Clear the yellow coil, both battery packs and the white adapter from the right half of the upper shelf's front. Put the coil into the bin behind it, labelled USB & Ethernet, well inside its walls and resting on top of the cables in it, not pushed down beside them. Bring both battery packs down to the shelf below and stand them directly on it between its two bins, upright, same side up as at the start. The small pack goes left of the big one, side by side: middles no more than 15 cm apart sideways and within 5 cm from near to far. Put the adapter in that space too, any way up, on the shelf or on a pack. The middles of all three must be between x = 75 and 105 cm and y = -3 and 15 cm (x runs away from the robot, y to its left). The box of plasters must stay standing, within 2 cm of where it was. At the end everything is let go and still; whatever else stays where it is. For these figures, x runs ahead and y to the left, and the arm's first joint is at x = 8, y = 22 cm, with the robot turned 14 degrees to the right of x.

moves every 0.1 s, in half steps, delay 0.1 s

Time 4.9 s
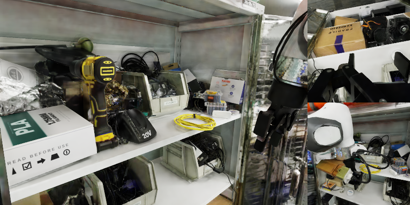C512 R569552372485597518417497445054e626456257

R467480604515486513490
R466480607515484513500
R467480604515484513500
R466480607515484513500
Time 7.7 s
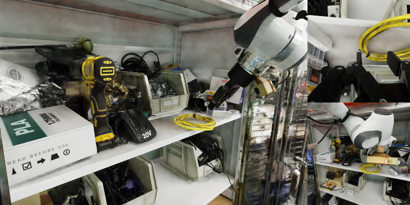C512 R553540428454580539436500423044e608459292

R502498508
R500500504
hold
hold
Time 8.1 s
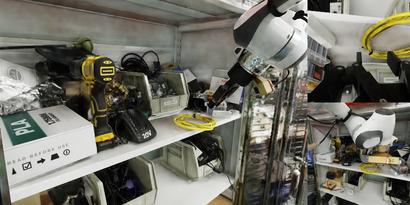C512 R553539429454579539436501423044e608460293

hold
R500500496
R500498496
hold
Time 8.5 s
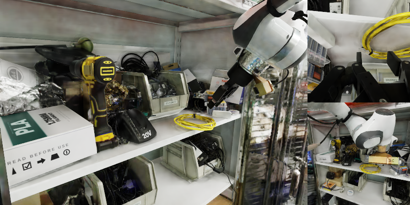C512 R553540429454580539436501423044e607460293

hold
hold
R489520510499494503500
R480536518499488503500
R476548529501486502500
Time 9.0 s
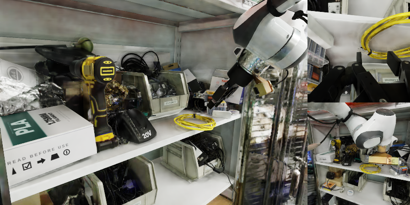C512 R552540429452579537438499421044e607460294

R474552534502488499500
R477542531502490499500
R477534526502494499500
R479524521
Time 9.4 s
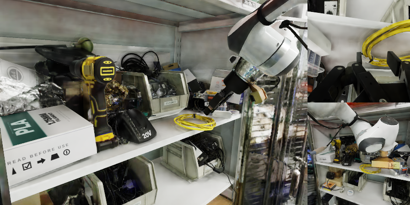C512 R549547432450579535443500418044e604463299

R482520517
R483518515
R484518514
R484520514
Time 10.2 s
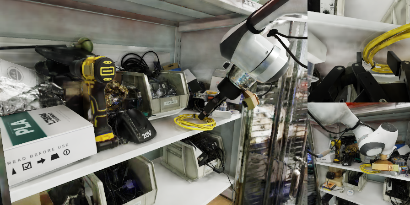C512 R546552434449579534444499417044e601465303

R496504511
R497502508
R497502508
R497504508
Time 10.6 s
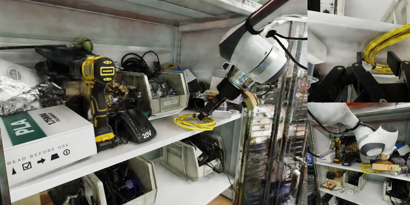C512 R545552435449579534444499417044e601466303

R499504507
R500504504
hold
hold
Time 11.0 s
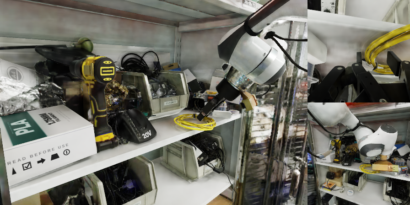C512 R545552436449579535443500418044e600466304

hold
hold
R500498500500500500460
R499498498500500500460
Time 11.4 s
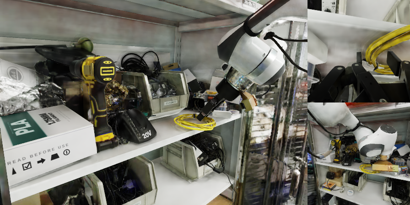C512 R545552436450579535443500418043e600466304

R499498498500500500460
R499498498500500500469
R499498498500500500479
R501498497498500501482
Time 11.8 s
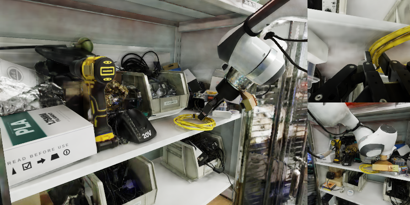C512 R545552436450579535443500418018e600466304

R501484497498500501482
R501472497498500501482
R502436495
R505404491
R508386483
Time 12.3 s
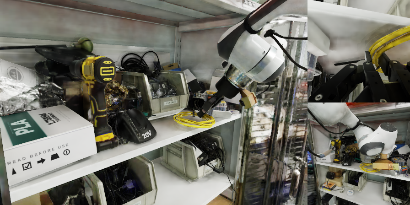C512 R544547437449578537443502418018e601465303

R512382479495500498490
R514418478492500497490
R515458480492500497490
R512490483491500495490
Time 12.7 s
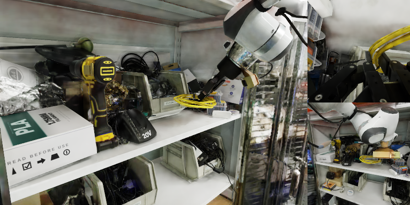C512 R544531436447576537444502417018e604463299

R512508488491502495490
R512510488491502495490
R512510488491502495490
R509506491493502494490
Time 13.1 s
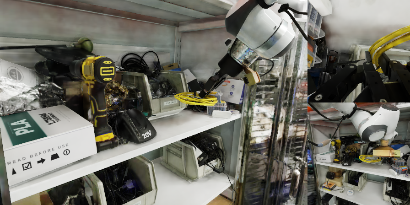C512 R545532436448578536444501417018e604462298

R506502493
R500498496
R496494497
R497494499
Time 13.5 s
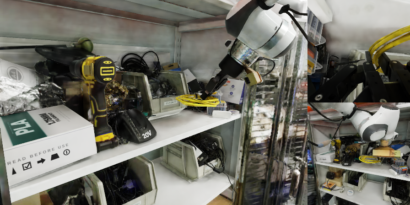C512 R546533435450579535443500418018e604462298

R500494500
R500496500
hold
hold
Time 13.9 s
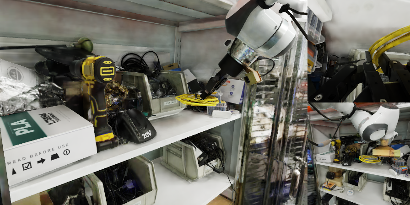C512 R546532435450579535443500418018e604462298

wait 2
R498498496502508504490
R497494493503516505490
R494492487504530509490
R494490483506542513490
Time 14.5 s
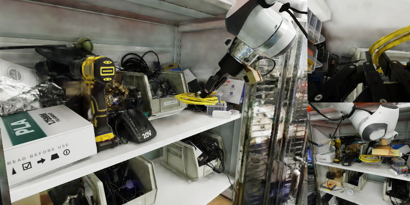C512 R545531435450578537438498421018e604462297

R495492476507548514490
R497492470507550514490
R500492467507550514490
R502492466507552514490
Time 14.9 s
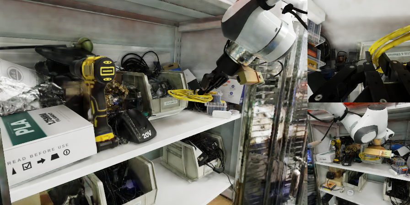C512 R543529433456575550422495438018e605460292

R502490466507552514490
R500490467508552516490
R498490468509550518490
R501490473508544516490
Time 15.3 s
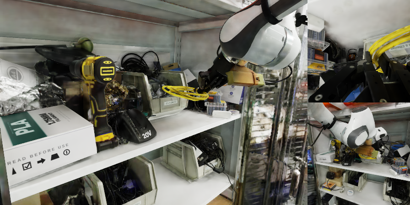C512 R543527430467571562408492461018e607458288

R500492476507534514490
R497490479508536516490
R493490481508534516490
R492492484508530516490
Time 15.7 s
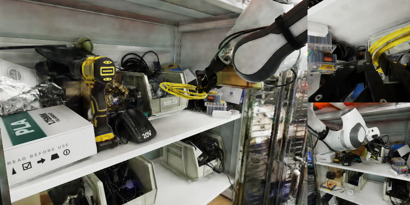C512 R543526428477568569403489479018e609458286

R489492485506534517490
R490492487504540518490
R487490491504544518490
R480484494506546517490
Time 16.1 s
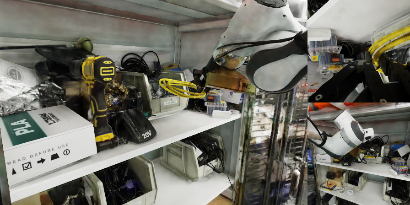C512 R543526426487565575402482498018e610457286

R455482508507544519490
R432480521508542521490
R416490542508532521490
R405502562507524519490
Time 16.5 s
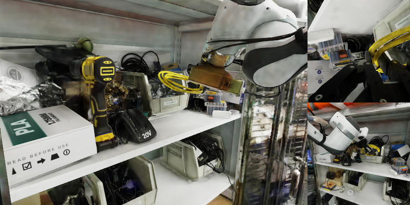C512 R539521427498561579406472520018e607458287

R405514576505518515490
R405526585503512512490
R404532587502508508490
R406534582501506506490
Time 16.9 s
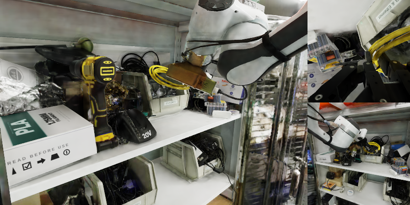C512 R529521437501559581410466526018e598462294

R421532562498504505490
R427532552
R436532543
R443530538
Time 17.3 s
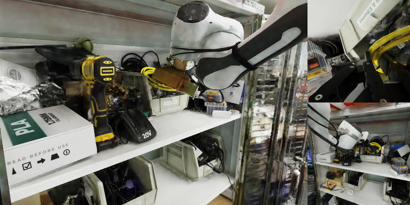C512 R522524445503558582411464528018e591468302

R447532534
R452530529496496502490
R456530525496496502490
R462528518495496503490
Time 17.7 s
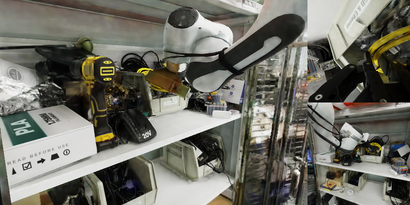C512 R518526449503557582411464529018e587471305

R468530513495496503490
R473534508495496503490
R476538505494496501490
R479536503495496503490
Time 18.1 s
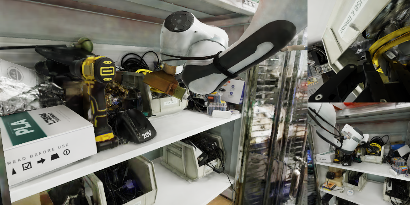C512 R517527450503557582411464529018e586473307

R479530503495496503490
R479524503495496503490
R479522503495496504490
R479520503495496504490
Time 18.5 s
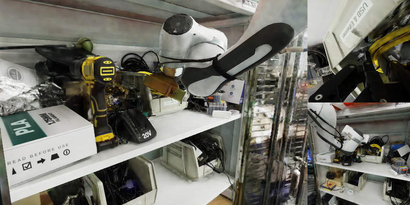C512 R517529450504557582411464529018e585474308

R479522503495496504490
R481520502495496504490
R483514501496496502490
R487506501
R492500502
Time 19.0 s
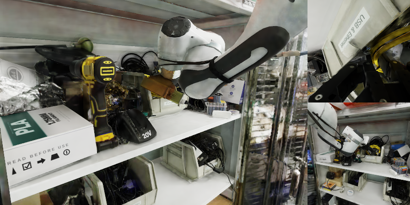C512 R515532451503559581412463529018e584475309

R496498502
hold
hold
hold
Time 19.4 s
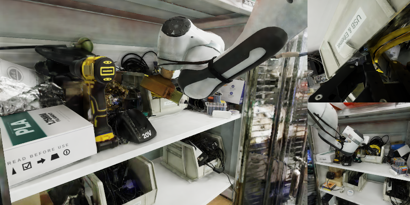C512 R514531451501559581411464528018e584475309

hold
hold
R501500497500500500520
R501498497500500500520
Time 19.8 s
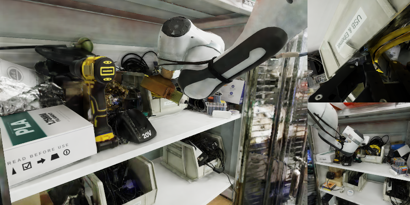C512 R514531451501559581411464528018e584475309

R501498497500500500520
R501498497500500500512
hold
R501498497
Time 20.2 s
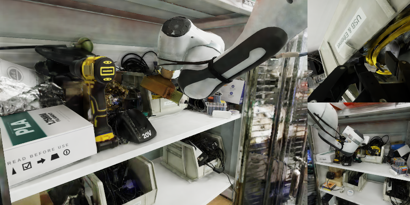C512 R514531451501559581411464528039e584475309

R503482483
R503466468
R515448442498498496500
R530436417496496491500
R563452408492490477500
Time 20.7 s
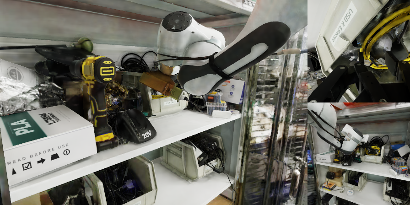C512 R513525448499558582411463525039e587472306

R589472407488486466500
R582492426488490470500
R590508433487490468500
R596516437486488465500
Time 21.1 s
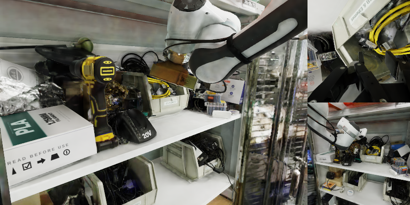C512 R521520440501560580405476519039e593466299

R583518446486490471500
R591520448487488468500
R598522450486486465500
R582522457488490470500
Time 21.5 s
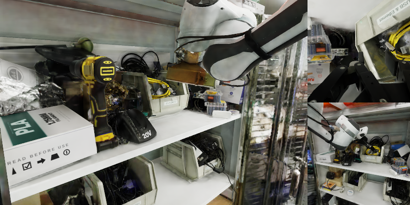C512 R531522436504563578401492512039e598462295

R589528463489502481500
R593536467489512492500
R599542471491516495500
R605548479492518497500
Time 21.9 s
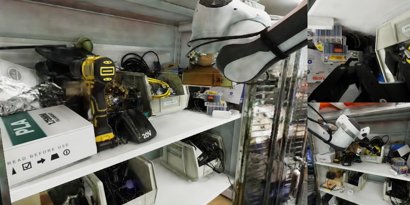C512 R540525434508565575401498512039e602461292

R601550485492520497500
R592546488495520498500
R574538487496518500500
R561532489498516501500
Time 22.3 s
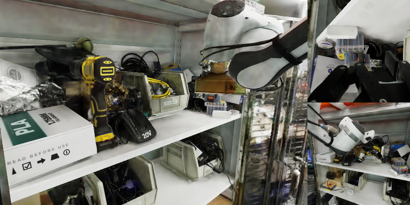C512 R552532434514568572402500519039e604460292

R552526489500514500500
R549522490500512500500
R544518490500510500500
R540516492502510499500
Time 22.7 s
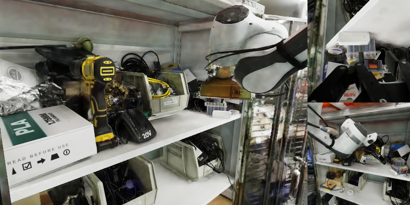C512 R559536434517570569403500523039e605460292

R536514492502508499500
R532514494502508499500
R532514494502508499500
R531512494502508499500
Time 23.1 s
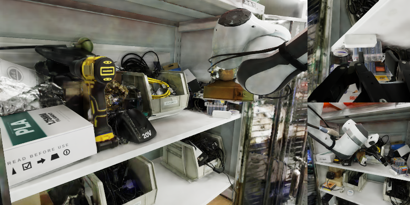C512 R562537434518570569403500525039e605460292

R526510494502506499500
R522508494504506498500
R519506493504506500500
R516506492
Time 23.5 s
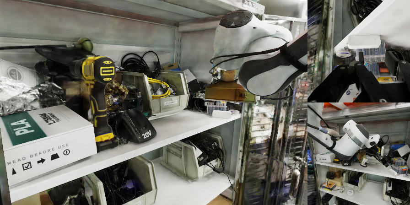C512 R563538434519571568404500527039e605460293

R516506492
R514504493
R513504494
R508500494
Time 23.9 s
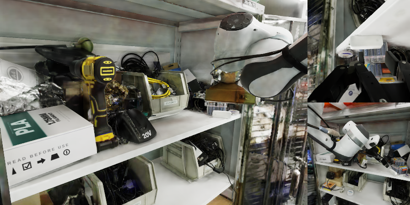C512 R564539434521570569404500528039e605460292

R504498494
R499496494
R497496495
R496498497
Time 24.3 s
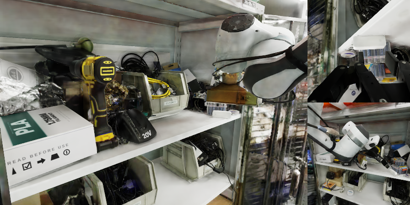C512 R565539433521569569404500529039e606460292

hold
hold
hold
hold
R502514514499500498540
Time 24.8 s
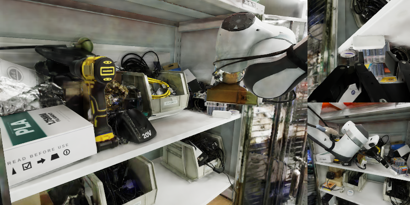C512 R565538433521569569404500529039e606460292

R506526526499500498540
R507538539499500498540
R506546550500500500537
R504548560500500500528
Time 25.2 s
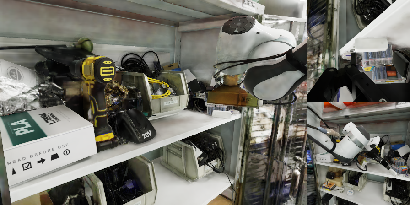C512 R566542434521570568404500529070e605460294

R503542563502502499518
R500532557502502499508
R498526552
R498520547
